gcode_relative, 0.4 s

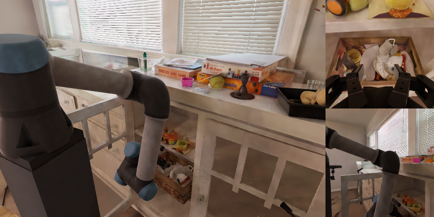R 561 -65 -447, 69 -24 -68, -33 -95 0, 55. Camera -224 -439 271, 82 40 -41, 44 -90 0

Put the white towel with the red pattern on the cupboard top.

G91 G1 X1.2 Y-0.5 Z-4.2 A0.1 B0.2 C0.0 S55.0
